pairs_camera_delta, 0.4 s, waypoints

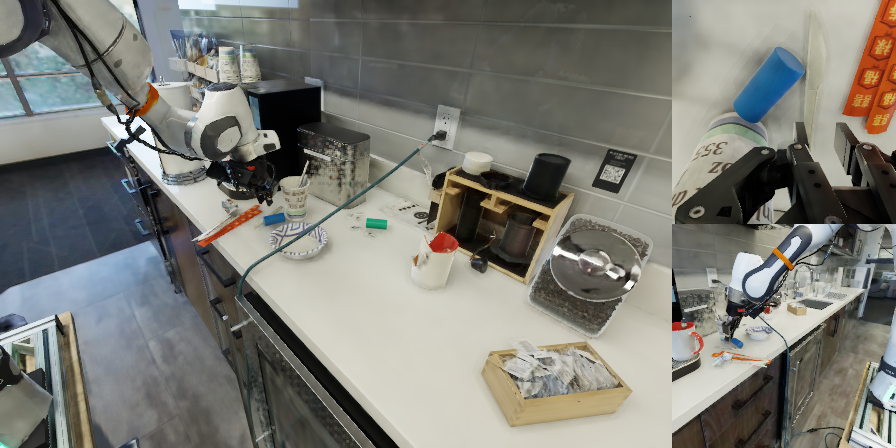R -209 -71 973, 12 67 73, -88 -26 39, 26. Camera 519, 2 -85 -53

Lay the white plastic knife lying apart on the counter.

position x=+5 y=+38 z=+35 rotation rx=+0.3 ry=+1.7 rz=+0.6 grip=-1
